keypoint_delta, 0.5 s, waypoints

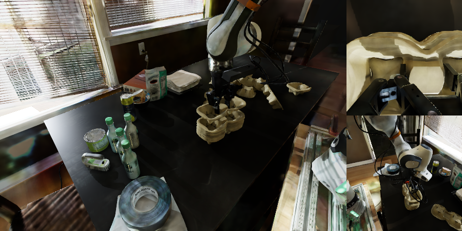R 192 407 599, 12 98 -18, -84 1 -54, 55. Camera 540, -2 58 81, 100 4 0

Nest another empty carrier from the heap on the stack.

R503536493464501476532500520
